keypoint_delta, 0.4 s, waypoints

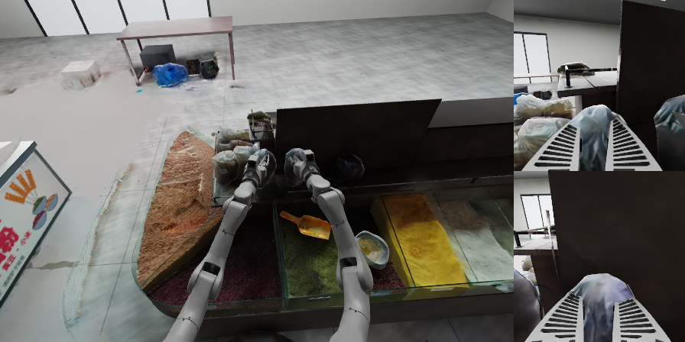R 174 872 972, -16 27 95, 99 1 16, 48. L 1 865 962, 24 16 96, 97 0 -24, 42. Camera 1379, -2 71 70, 100 3 0

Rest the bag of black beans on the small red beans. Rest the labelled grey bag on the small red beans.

R471510342542503506457502492 L464515342458503510540503489
